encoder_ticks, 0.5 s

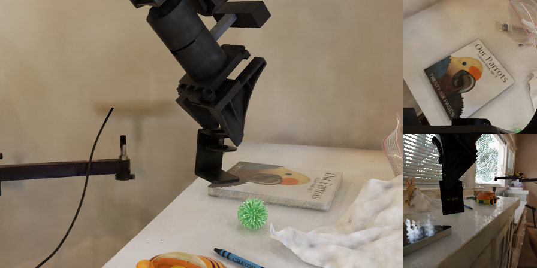R joints 27 115 95 -29 -5 -5, 448 240 102, 54 38 -75, 56 -83 -2, 51. Camera 421 -465 253, 0 98 -21, 100 0 0
2352,3356,3127,1717,1986,1992,51

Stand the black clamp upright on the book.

2444,3508,3393,1627,2268,2302,26
